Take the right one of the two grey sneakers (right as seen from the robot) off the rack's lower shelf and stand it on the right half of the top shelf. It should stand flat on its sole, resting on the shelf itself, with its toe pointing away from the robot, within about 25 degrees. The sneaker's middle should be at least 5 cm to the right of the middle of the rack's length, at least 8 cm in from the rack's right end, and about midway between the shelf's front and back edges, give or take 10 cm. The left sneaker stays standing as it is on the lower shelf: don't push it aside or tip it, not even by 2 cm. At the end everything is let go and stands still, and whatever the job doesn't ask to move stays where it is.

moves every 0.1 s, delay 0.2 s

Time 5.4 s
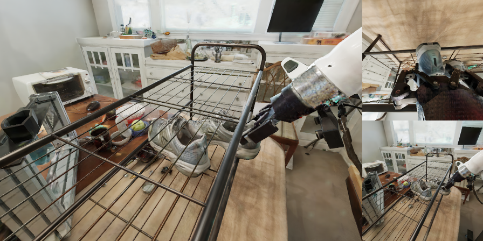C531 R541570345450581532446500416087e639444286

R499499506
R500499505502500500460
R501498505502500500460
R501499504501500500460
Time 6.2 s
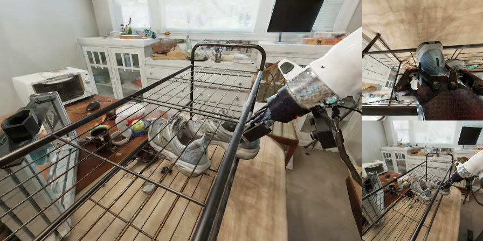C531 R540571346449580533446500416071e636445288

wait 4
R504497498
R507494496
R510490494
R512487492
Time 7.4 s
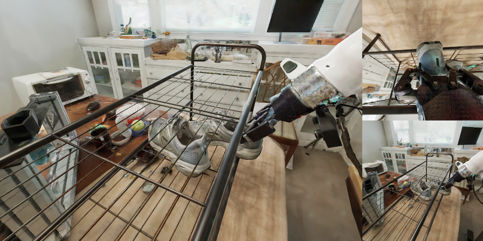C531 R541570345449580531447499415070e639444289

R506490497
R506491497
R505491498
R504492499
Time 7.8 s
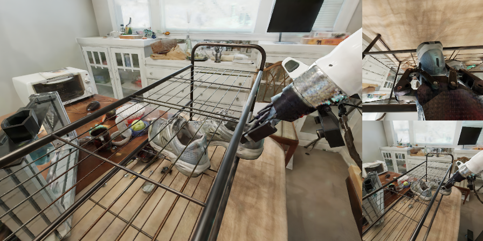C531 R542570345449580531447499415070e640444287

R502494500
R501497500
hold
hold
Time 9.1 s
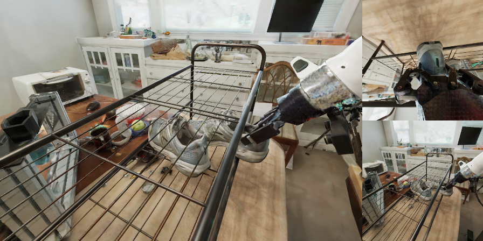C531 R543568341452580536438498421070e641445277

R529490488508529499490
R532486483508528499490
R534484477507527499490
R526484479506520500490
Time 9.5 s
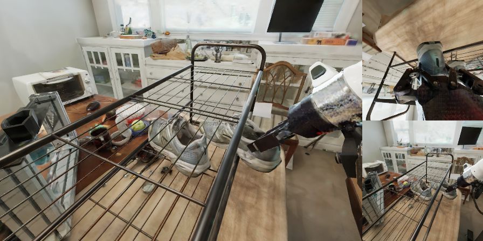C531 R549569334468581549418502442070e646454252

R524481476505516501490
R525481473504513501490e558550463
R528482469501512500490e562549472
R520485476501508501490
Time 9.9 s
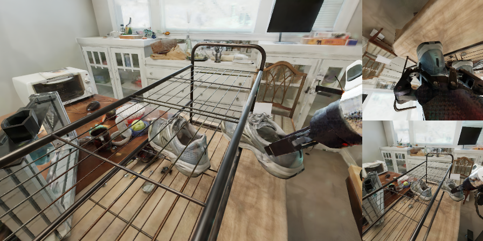C531 R558566327481580558408506462070e660467234

R523474473500505501490
R530466469499504501490
R534454468
R534443469
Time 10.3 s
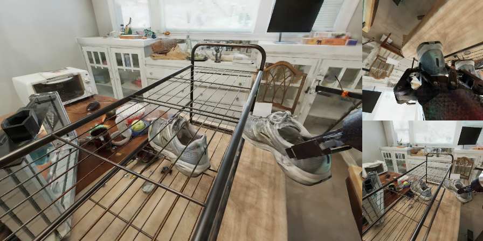C531 R566561319488579560405508471070e677478229

R530433480502496502490
R526428490503493502490
R515425504503489502490
R507426514503485501490
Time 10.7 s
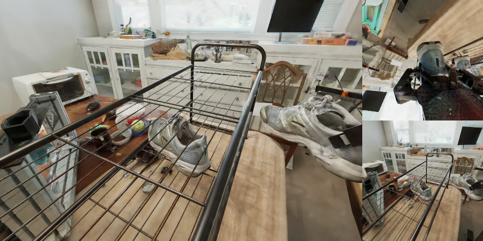C531 R576545311488580559404505473070e697491232

R491434528503481500490
R478443538503479499490
R468458543502480498490e469450500
R461471545502482497490e462438504
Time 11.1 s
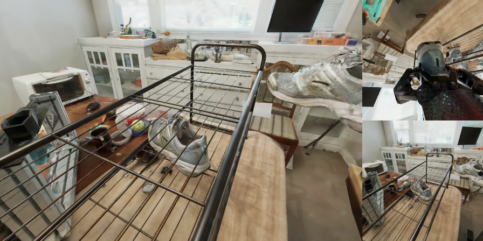C531 R579524314476578558408500462070e704499234

R457481543501483496490
R463490531500486496490
R462492531500487496490
R460492533500486496490
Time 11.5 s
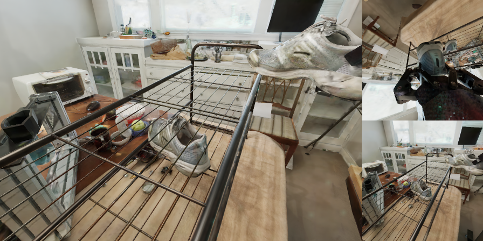C531 R572515326466576556414500448070e699490235

R456490537501485497490
R463493531500488497490
R461497534500488497490
R459500537501487497490
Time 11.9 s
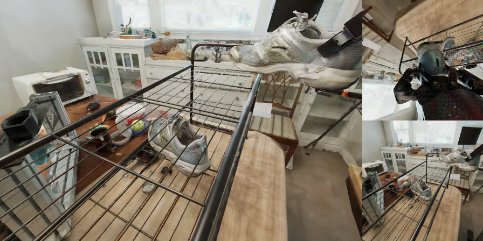C531 R565513333461576552420500440070e693477239

R455501541501485498490
R463501534501488498490
R462506536501488498490
R460509538501487499490
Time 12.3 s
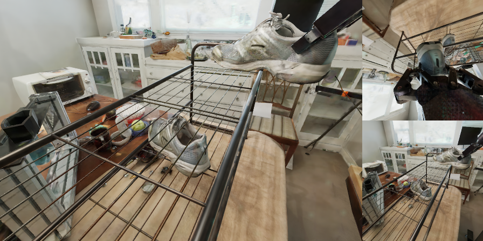C531 R557513341456576548427500432070e685466246

R457512541502486500490
R464510534501489499490
R463515533501488499490
R463516530501488500490
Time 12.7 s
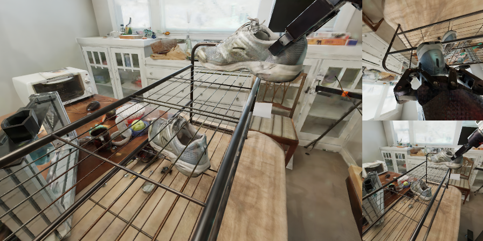C531 R550516349452576544433500426070e678457256

R463516529501488501490
R465517527501489501490
R470513521501491500490
R474512517501492500490
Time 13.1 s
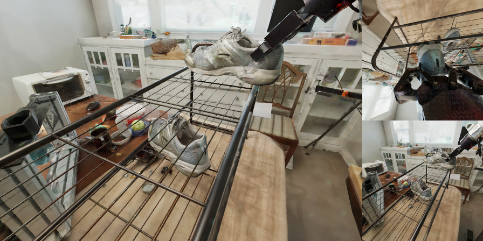C531 R544520356448576539439500420070e671450266

R478511514501493501490
R480511512501494501490
R483511511501495501490
R483510511501495501490
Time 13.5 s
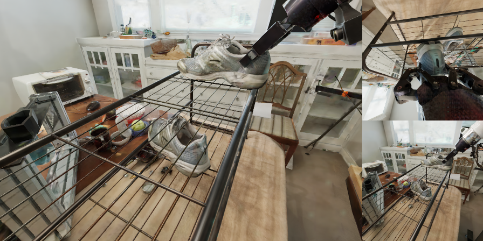C531 R539524360447576536444500417070e666447274

R484510511501496502490
R484509511501496502490
R485509510501496502490
R486507509501496501490
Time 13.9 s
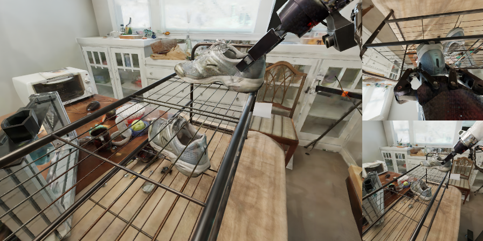C531 R538526361446576535445500416070e664446277

R487504508501497501490
R488502507501497501490
R488501507501497502490
R489501507501497502490
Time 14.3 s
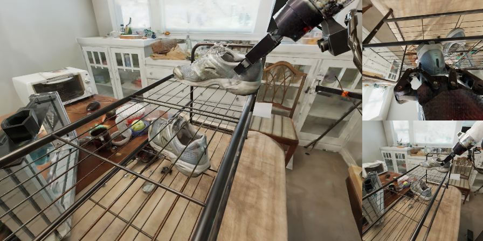C531 R537528362446577534446500416070e662445279

R489501507501498501490
R491502507
R493502505
R496501503
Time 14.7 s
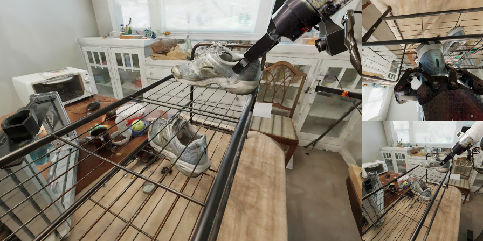C531 R536528362444576534447499415070e662445280

hold
hold
R502499499
R503499499
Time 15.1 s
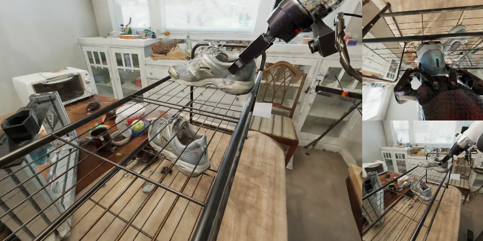C531 R534529364444576534448500415070e659444282

R503499500
R503499501
R503499501500500500518
R503499500500500500518
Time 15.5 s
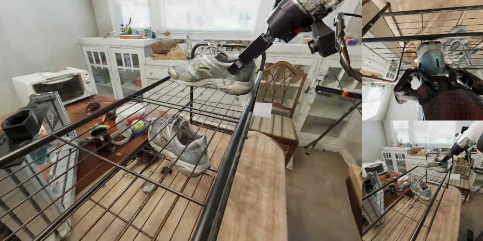C531 R534529363444576534448500414070e659444282

R503499499500500500518
R503500499500500500511
R503503498
R503505498
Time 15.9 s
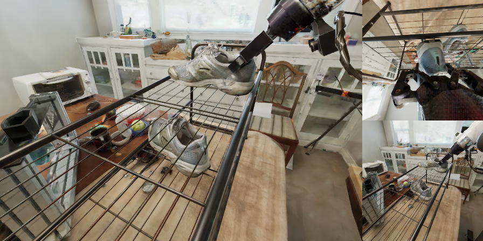C531 R534527364444575534448500415087e659444281

R503506498
R503506498
R502505498
R502503499
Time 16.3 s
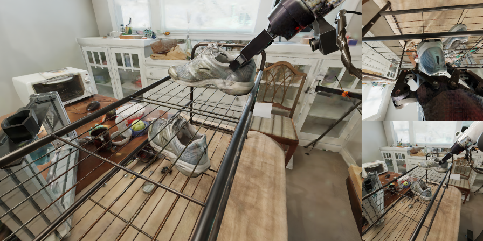C531 R534527364444575535448500415088e660444281

hold
hold
R503496498
R506491496
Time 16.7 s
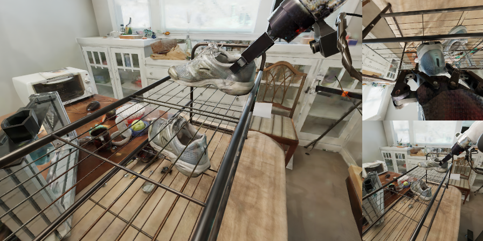C531 R534528364444576534448500415088e660445281

R512482492
R519475487
R526466483
R531459480
R531460481
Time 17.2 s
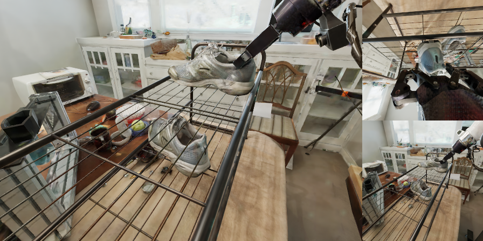C531 R537524362444575534448500415088e664446278

R529464482
R522477488
R514490493
R508499497
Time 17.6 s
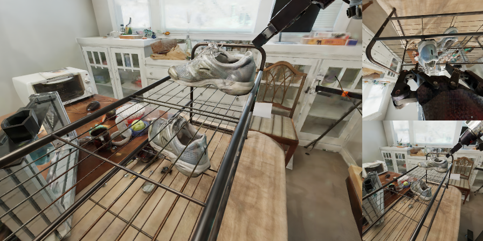C531 R544512357443575534449500414088e674450270

R504503500
R502503501
R501501501
hold
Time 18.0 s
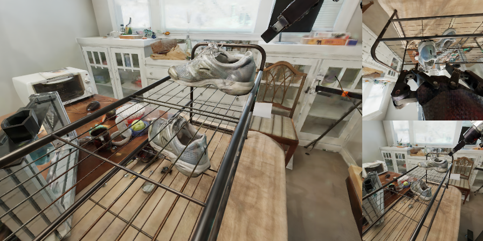C531 R546511356443575534449500414088e678452267

hold
R500499502
R500499502
R500499502
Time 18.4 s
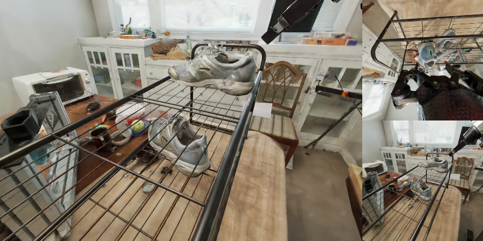C531 R546511356444575534448500414088e678452267

R500498502
R500498501
R499498501
hold
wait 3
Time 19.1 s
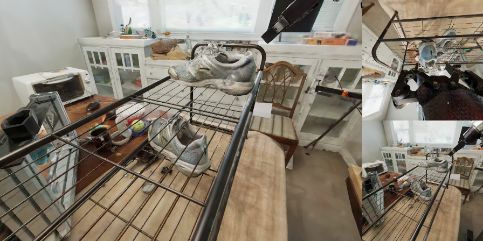C531 R546511356444575534448500415088e678452267

hold
hold
hold
hold
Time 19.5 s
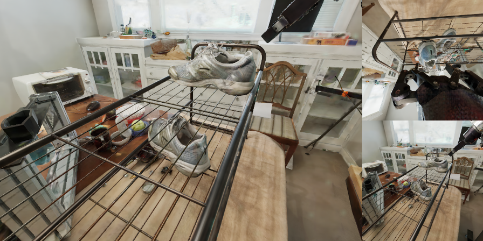C531 R546511356444575534448500415088e678452267

hold
hold
hold
hold
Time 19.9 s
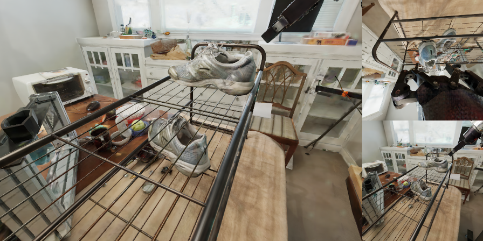C531 R546511356444575534448500415088e678452267

hold
hold
hold
hold
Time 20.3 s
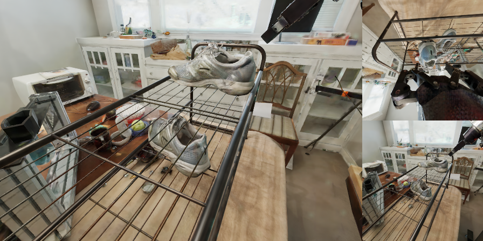C531 R546511356444576534448500415088e678452267

done
